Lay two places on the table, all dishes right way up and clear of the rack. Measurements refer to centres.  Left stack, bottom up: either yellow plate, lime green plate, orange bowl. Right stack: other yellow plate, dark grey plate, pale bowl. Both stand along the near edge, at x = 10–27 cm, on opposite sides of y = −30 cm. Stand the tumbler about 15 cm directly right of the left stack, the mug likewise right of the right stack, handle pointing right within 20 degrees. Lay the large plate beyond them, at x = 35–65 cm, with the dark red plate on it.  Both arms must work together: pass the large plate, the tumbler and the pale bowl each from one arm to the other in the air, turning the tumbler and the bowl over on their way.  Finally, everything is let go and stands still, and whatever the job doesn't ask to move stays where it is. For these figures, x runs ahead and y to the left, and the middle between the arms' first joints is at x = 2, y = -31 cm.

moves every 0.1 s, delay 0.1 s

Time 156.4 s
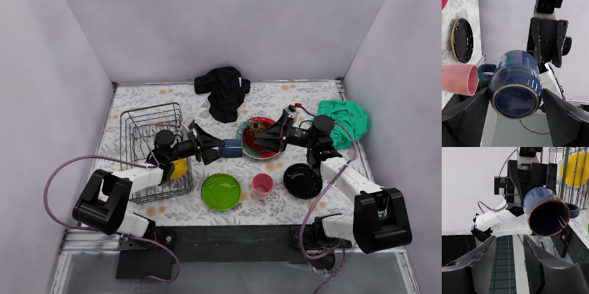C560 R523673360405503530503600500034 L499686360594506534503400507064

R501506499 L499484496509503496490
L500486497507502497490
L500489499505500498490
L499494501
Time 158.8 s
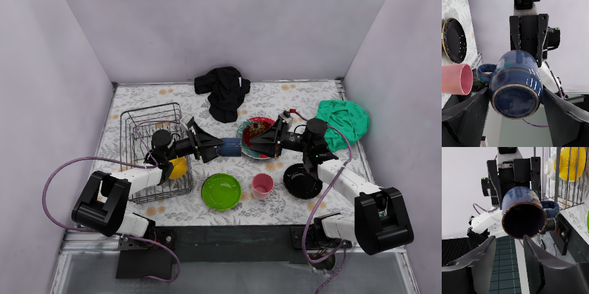C560 R518676357405509529507600495034 L498682359595501532500400500064

R483485507506505498500
R486486506506504499500
R487486506507503500500
R487486505507502501500
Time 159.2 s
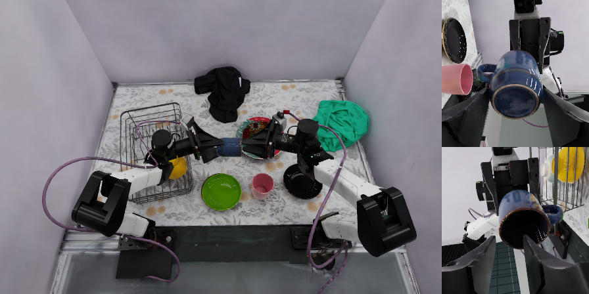C560 R513677357406512532510599494034 L498682359595501532500400500064

R487486505507501501500
R487486506507501501500
R487485506507501502500
R489483505508501502500
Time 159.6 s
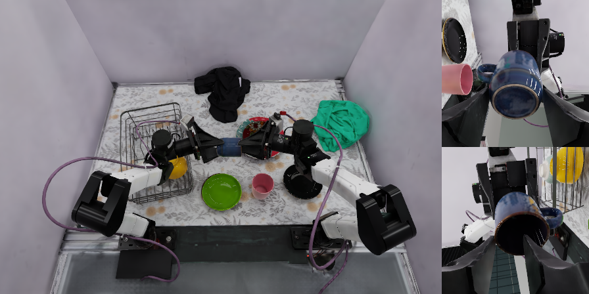C560 R511678357406513532511599493035 L498682359595501532500400500064

R491483505508501502500
R493482505508500502500
R494482505508500502500
R495482505508500503500
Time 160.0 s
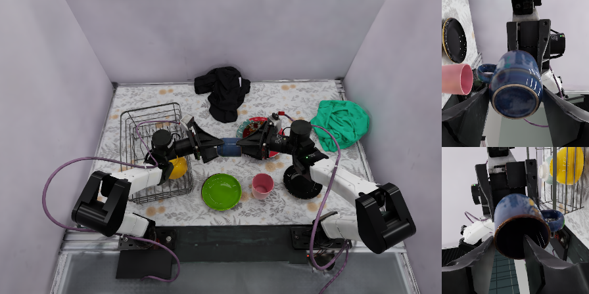C560 R510678358406513533511599493035 L498682359595501532500400500064

R495483504507500503500
R496484503507500502500
R497487502506500502500
R499492501504500501500
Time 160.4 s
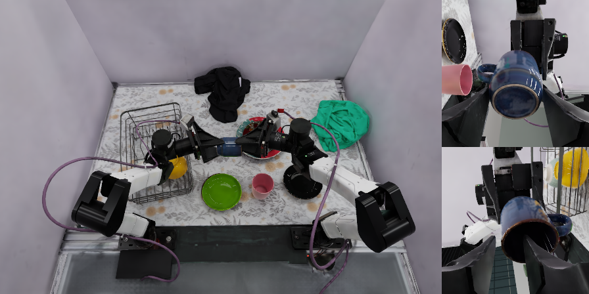C560 R509675358406510533510599498035 L498682359595500532500400500064

R500497501
hold
hold
hold
